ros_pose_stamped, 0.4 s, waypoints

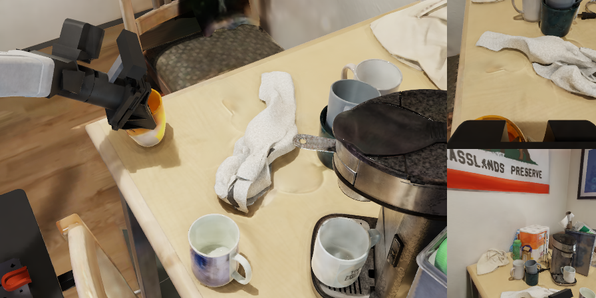R 445 259 77, 80 -15 -58, -21 -98 -5, 9. Camera 217 -438 805, 32 59 -74, 88 -48 0
pose: {position: {x: 0.4448, y: 0.2586, z: 0.0769}, orientation: {x: 0.883, y: -0.106, z: 0.457, w: 0.029}}
gripper: {position: 0.0087}

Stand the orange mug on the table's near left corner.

pose: {position: {x: 0.4438, y: 0.2601, z: 0.0774}, orientation: {x: 0.884, y: -0.106, z: 0.454, w: 0.027}}
gripper: {position: 0.0000}
